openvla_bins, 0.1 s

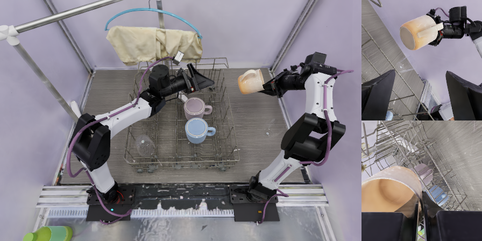R 343 -138 788, -49 -12 86, 46 81 37, 6. L 101 -148 722, 90 -39 20, 23 3 -97, 80. Camera 856, -1 -50 -87

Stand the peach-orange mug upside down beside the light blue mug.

120 130 131 123 114 130 0 133 131 133 130 133 130 255
